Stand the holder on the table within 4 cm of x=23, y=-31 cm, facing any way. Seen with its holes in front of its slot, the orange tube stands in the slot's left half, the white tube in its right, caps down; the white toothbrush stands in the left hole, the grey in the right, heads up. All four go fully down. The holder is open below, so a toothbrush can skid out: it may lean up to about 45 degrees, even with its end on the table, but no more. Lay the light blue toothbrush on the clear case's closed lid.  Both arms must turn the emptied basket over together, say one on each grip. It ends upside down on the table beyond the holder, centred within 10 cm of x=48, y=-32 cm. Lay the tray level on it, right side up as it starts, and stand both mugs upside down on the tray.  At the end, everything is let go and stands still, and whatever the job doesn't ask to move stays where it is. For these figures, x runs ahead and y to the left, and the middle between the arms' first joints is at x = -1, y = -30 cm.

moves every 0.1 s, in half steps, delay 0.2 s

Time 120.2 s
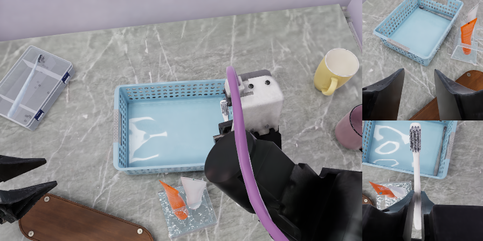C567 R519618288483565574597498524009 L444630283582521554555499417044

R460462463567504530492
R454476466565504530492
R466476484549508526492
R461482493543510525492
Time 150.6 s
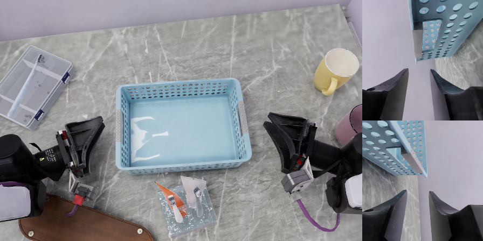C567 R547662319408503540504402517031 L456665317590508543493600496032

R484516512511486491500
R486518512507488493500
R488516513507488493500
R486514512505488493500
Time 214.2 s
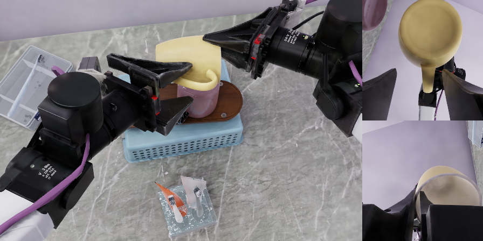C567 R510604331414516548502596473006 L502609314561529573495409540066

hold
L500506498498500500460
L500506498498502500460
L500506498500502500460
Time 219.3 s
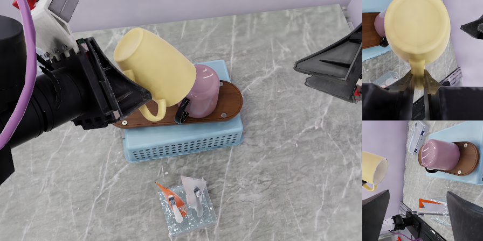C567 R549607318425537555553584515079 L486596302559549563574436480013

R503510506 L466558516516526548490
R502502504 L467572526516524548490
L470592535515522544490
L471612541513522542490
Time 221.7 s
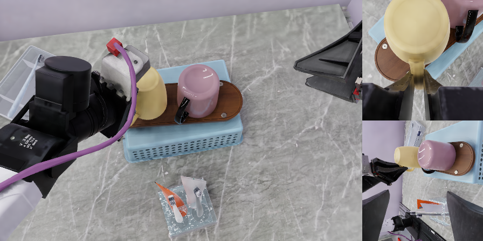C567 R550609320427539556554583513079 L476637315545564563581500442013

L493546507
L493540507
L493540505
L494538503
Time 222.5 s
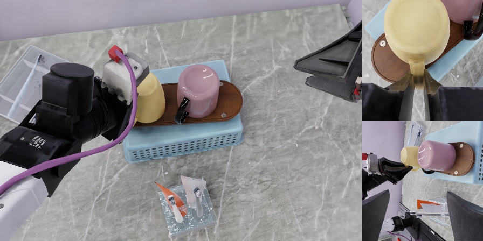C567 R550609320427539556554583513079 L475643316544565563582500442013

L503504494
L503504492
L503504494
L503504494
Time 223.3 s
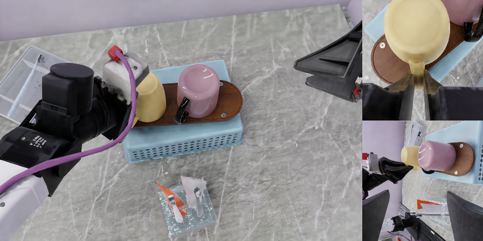C567 R550609320427539556554583513079 L476644317545564562581500442013

L498504496
L498504496
L498504496
L498502496
L498504496
L498502496
L498502496
L498502496
L498502496
L498502496498502502526
L498502496498502502526
L498502496498502502524
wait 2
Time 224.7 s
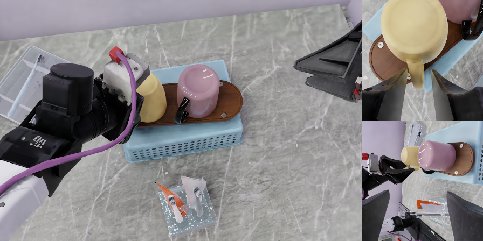C567 R550609320427539556554583513079 L476644316546564561581499441037

L498498504
L499496506
L499496506
L499496506
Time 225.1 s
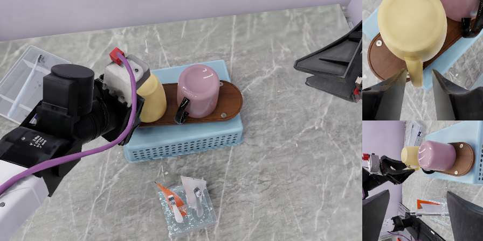C567 R550609320427539556554583513079 L476645315546565560580499440038

L487482490
L477466475
L465450457502498500540
L458434445504498498540
L452430434504500498531
L446446427
L447470425494504499500
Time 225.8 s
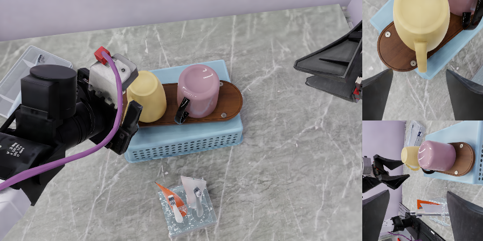C567 R550609320427539556554583513079 L471637312544564563582500442077

L463498439490504501500
L473508442488506501500
L478512447488506501500
L476508449490504501500
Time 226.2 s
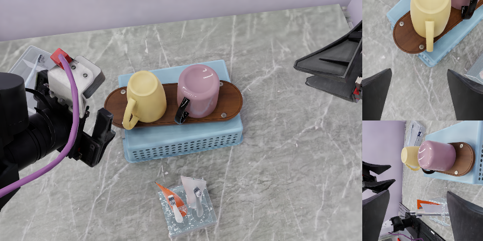C567 R550609320427539556554583513079 L462627305544561566582502443079

L477502453492504501500
L483502458494504499500
L488508464494504499500
L490510469494504499500
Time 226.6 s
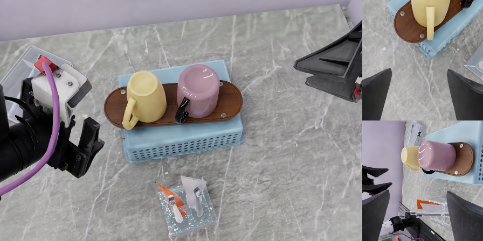C567 R550609320427539556554583513079 L458625300544563564582501443079

L491510471494504499500
L491510471494504499500
L491508471494504499500
L495508475494504497500
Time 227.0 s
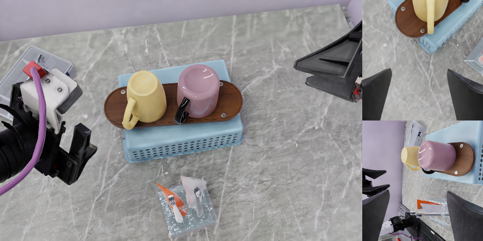C567 R550609320427539556554583513079 L456624297544563564582502443079

L498510480494504497500
L502510484494504497500
L504510486
L505510489
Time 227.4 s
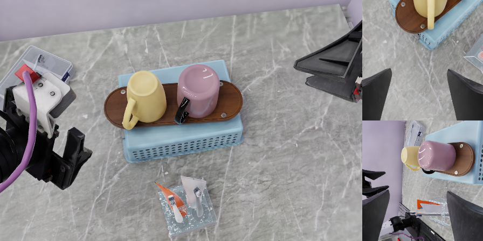C567 R550609320427539556554583513079 L455623295544564563582501442079

L505508489
L503508490
L503508492
L501508494
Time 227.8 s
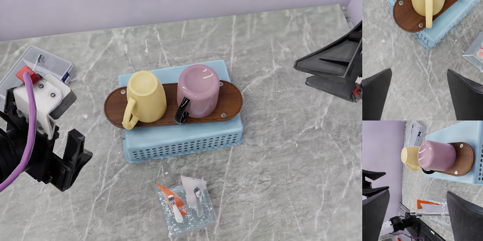C567 R550609320427539556554583513079 L455624295545564562581500441079

L500508496
L500506498
hold
hold
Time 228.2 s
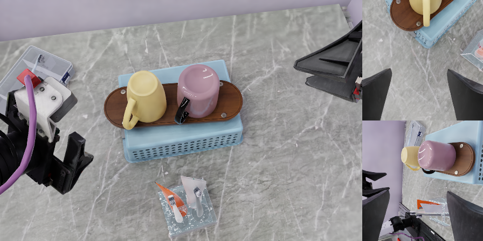C567 R550609320426539556554583513079 L455625294546564561581499441079

hold
hold
hold
hold
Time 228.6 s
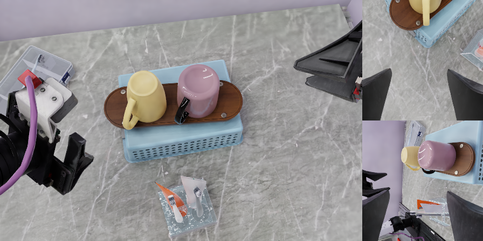C567 R550609320426539556554583513079 L455625294546565561581499441079

hold
hold
hold
hold
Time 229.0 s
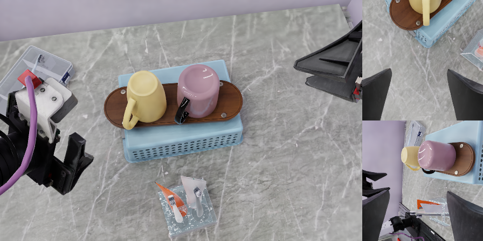C567 R550609320426539556554583513079 L455625294546565561581499441079

hold
hold
hold
hold
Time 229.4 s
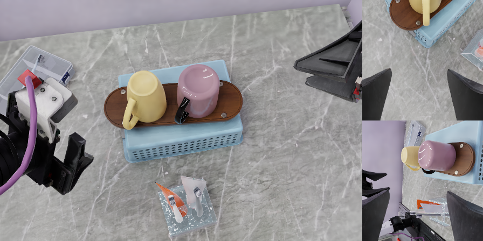C567 R550609320426539556554583513079 L455625294546565561581499441079

done
